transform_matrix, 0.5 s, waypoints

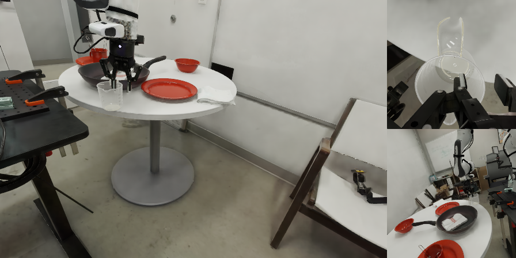R 371 -171 77, -7 6 -100, 72 -69 -9, 42. Camera 15 -763 336, 69 50 -52, 64 -76 11
matrix: 0.689 0.722 -0.066 0.371 0.725 -0.686 0.063 -0.171 0.000 -0.092 -0.996 0.077; gripper: 0.042

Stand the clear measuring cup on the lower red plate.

matrix: 0.682 0.729 -0.065 0.371 0.731 -0.679 0.063 -0.172 0.002 -0.091 -0.996 0.069
